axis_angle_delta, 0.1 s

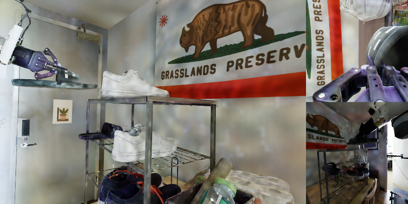R 440 262 734, 94 -24 -26, -26 2 -97, 9. Camera 276 -504 605, 64 76 2, 76 -64 3

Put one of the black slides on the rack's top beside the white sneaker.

position: 7.4 -0.3 -0.3; rotation: 0.15 -0.09 0.98 0.6; gripper: 0.0
